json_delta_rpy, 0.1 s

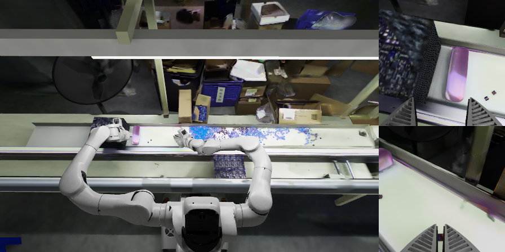R 631 149 58, 60 50 -62, 64 -77 0, 7. L 552 471 186, 46 10 -88, 20 -98 -1, 71. Camera -174 41 1381, 56 0 -83, 0 -100 0

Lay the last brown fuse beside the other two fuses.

{"right": {"position": {"x": -3.6, "y": 26.2, "z": -0.4}, "rotation": {"roll": 0.6, "pitch": -0.6, "yaw": 2.2}, "grip": 0.03}, "left": {"grip": 0.60}}
